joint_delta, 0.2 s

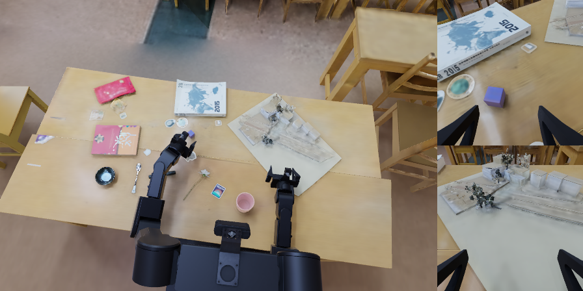R joints 4 5 -2 -105 -5 0 32, 441 -239 77, 93 -2 -36, -2 -100 0, 99. L joints 18 -20 -6 83 18 -25 -37, 549 216 83, 79 -37 -48, -47 -87 -12, 64. Camera 15 37 1250, 40 2 -91, 10 -100 2

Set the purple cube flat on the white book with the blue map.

R500500500500500500500499 L570489480390529441508501
